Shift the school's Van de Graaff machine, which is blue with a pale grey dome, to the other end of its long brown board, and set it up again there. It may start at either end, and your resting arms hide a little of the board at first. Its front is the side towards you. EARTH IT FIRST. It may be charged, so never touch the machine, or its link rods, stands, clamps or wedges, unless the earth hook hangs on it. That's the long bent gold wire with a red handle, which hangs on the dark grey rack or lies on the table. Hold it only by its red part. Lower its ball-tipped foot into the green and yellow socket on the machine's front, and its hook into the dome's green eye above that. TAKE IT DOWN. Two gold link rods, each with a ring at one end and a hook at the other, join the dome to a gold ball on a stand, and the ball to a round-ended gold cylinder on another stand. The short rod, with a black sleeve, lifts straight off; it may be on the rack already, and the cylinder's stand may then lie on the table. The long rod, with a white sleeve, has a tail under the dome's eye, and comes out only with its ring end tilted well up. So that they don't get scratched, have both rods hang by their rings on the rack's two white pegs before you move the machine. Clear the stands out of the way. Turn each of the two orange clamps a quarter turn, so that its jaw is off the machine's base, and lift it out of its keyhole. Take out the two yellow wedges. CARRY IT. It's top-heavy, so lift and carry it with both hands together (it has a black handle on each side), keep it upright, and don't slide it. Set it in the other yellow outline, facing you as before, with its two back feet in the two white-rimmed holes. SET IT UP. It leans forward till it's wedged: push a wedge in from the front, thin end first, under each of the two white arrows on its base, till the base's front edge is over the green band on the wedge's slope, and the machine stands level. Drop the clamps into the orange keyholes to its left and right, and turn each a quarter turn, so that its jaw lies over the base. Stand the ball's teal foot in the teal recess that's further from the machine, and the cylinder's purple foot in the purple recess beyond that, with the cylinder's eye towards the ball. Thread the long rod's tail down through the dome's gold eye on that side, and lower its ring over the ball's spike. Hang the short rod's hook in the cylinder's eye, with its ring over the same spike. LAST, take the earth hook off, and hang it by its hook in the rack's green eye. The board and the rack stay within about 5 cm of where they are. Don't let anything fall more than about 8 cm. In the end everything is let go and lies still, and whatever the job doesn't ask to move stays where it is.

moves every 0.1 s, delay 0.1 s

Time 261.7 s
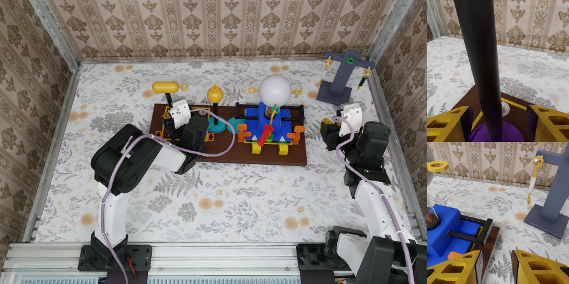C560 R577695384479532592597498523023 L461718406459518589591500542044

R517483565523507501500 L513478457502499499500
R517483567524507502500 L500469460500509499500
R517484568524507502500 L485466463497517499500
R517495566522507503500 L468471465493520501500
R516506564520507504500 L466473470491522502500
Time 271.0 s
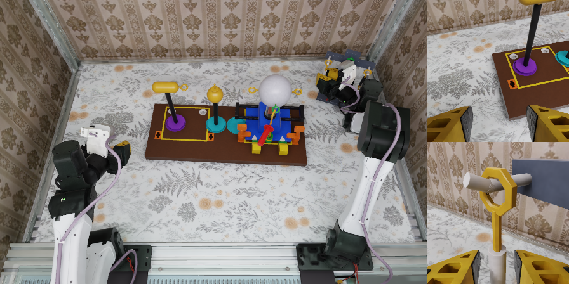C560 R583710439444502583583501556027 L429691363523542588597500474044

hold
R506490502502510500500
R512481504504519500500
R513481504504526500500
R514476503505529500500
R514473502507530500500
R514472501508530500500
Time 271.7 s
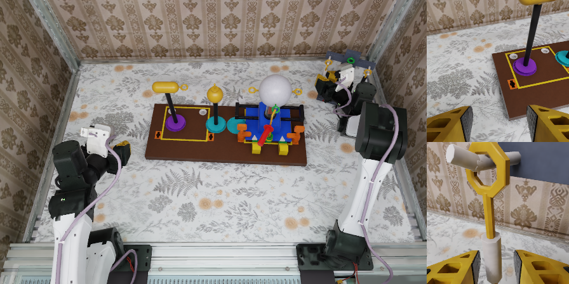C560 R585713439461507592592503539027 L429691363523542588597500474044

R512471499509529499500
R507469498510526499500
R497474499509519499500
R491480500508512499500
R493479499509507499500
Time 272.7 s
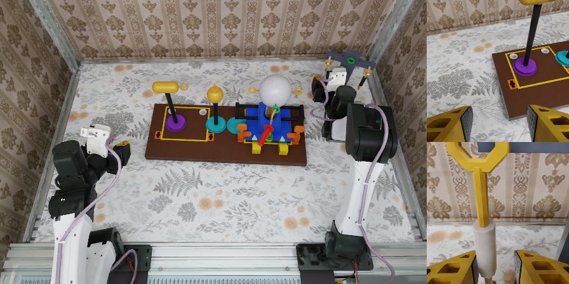C560 R586716440494511599600502506027 L429691363523542588597500474044

R495477498509500499500
R495477499508500499500
R497479500507500500500
R499484500505500500500
R501491500
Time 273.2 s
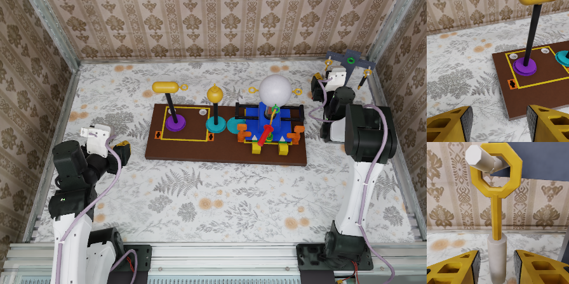C560 R585712440494505600600501506027 L429691363523542588597500474044

hold
R501503500
R500504500
R501504500
R501504500
R501504500
R500504500
R500503500
R500503500
R500503500
R500503500
R500503500
R500503500
R500503500
R500503500
R500503500
R500503500
R500502500
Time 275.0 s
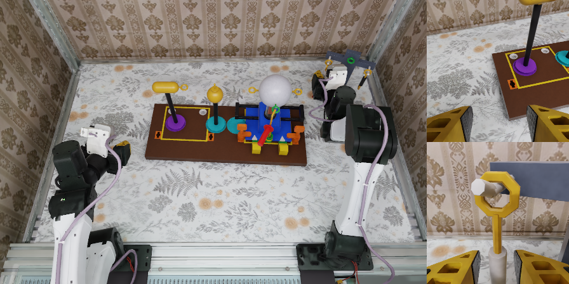C560 R585710440494503600600501506027 L429691363523542588597500474044

hold
hold
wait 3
R499501500500500500472
R499501500500500500472
R500501500500500500490
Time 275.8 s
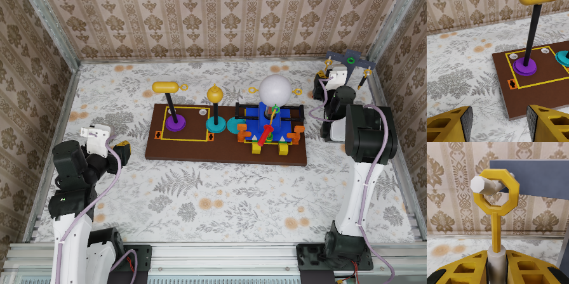C560 R585710440494503600600501506010 L429691363523542588597500474044

R500501500500500500490
R500501500500500500490
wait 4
R499490496502500500490
R498480491503500499490
R497479486503500499490
R495478484504500499490
R495479482503500499490
R494480480503500499490
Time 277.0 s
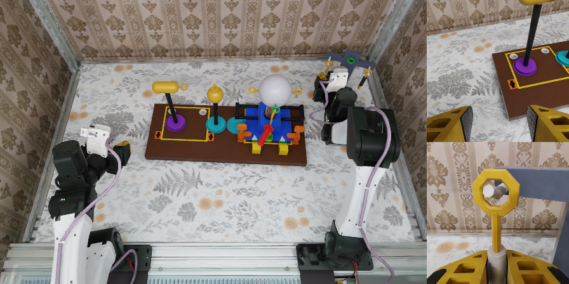C560 R584709435494504600600501506010 L429691363523542588597500474044

R495473474504499499490
R496468469504499499490
R496466463503499499490
R496468460502499499490
R495474461500498499490
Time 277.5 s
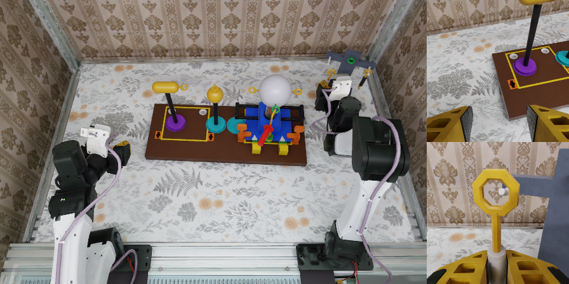C560 R583703423494506600600502506010 L429691363523542588597500474044

R490481461497496497490
R487486461494493496490
R484488463493492495490
R478487467492489493490
R473488469491486492490
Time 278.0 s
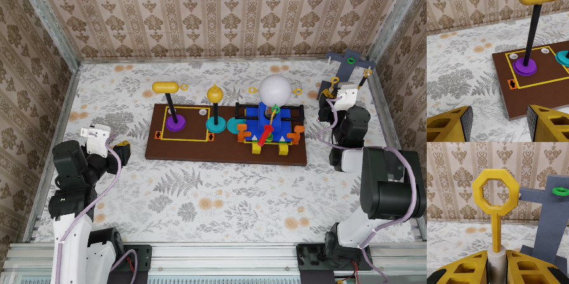C560 R580694407491509599600500509010 L429691363523542588597500474044

R469490470490484491490
R460483471491480489490
R451478473491477487490
R446471474492475486490
R446463476494474485490
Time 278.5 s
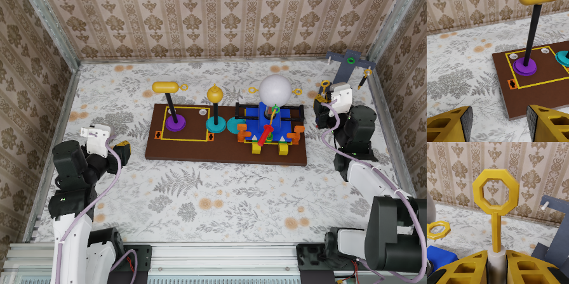C560 R568685395474518595596492528010 L429691363523542588597500474044

R448464474494474485490
R449468473492474485490
R449473472491475485490
R450475472490475485490
R450472472492475485490
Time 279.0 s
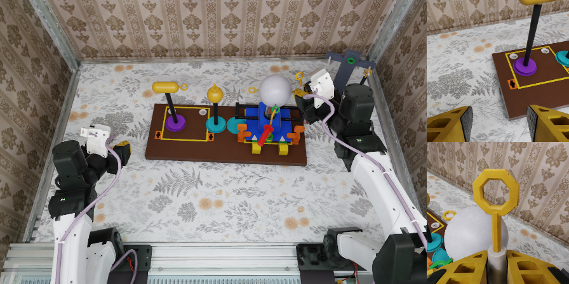C560 R548669388451528583581479555010 L429691363523542588597500474044

R452469474493475485490
R447471487496476487490
R442474499498477488490
R450490513499483492490
R461501523501489495490
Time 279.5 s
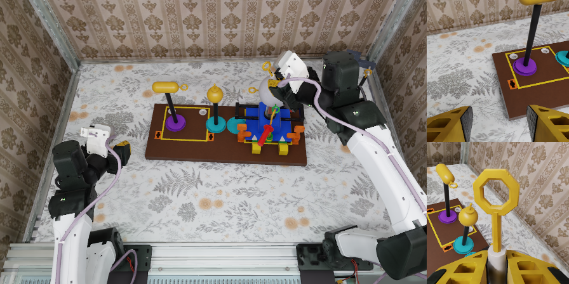C560 R527653384435538565559471576010 L429691363523542588597500474044

R470508528502494498490
R478501523504496499490
R479497525506497501490
R482494526508498501490
R482496527508498501490
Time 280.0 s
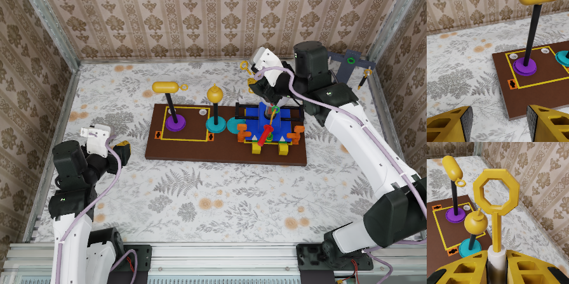C560 R517662392432545558552474581010 L429691363523542588597500474044

R484498525506498501490
R488493519507499501490
R492490515506499501490
R494490512506499501490
R495493512505499500490
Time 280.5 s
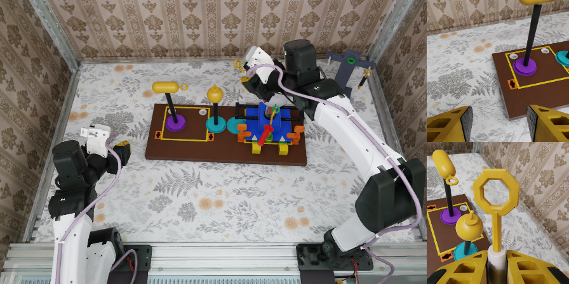C560 R514667397432546557551474582010 L429691363523542588597500474044

R496496511504499500490
R497496511504499500490
R497496511504499500490
R497497511504499500490
R497498510503499500490
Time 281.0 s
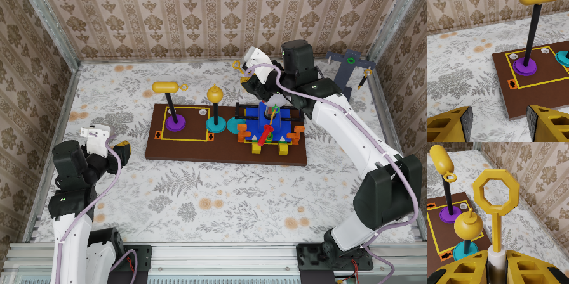C560 R514670398432548556551476582010 L429691363523542588597500474044

R497495509504498500490
R497493509505498500490
R497492508505498501490
R497491508505498501490
R497491508505499501490
R497491508505499501490
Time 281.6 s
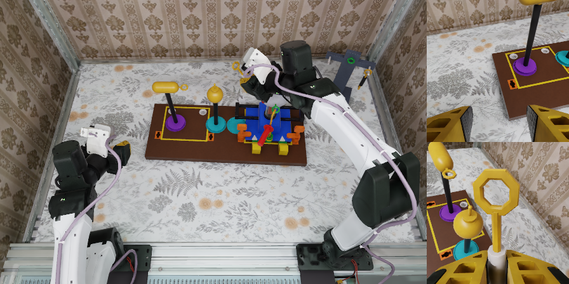C560 R514671399433549556551476583010 L429691363523542588597500474044

R498491507504499501490
R498491505504499501490
R499493503503499501490
R500496501
hold
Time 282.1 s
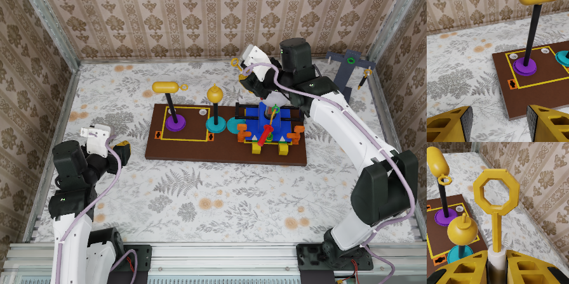C560 R513669401432546557550473582010 L429691363523542588597500474044

hold
hold
hold
hold
hold
